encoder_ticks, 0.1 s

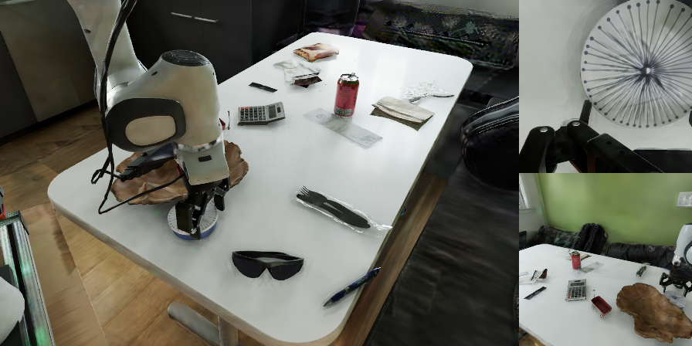R joints 11 19 -4 -155 18 176 51, 388 23 28, 1 0 -100, 87 48 1, 87. Camera 176 -471 563, 45 65 -61, 83 -56 0
2178,2262,2007,285,2252,4050,2624,87

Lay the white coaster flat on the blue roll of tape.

2178,2260,2006,283,2251,4046,2622,77
